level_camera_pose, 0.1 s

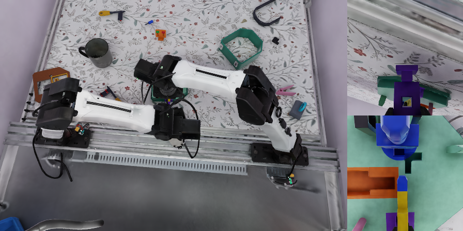R -12 805 351, 4 98 22, 100 -3 -3, 8. L 2 783 258, 12 84 54, -95 25 -18, 24. Camera 854, 0 95 31, 100 -1 0
R497701338504598522600497497008 L501696315512584554405525482024

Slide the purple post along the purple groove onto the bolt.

R496700340501597526600500496000 L496694316504577564401511494000
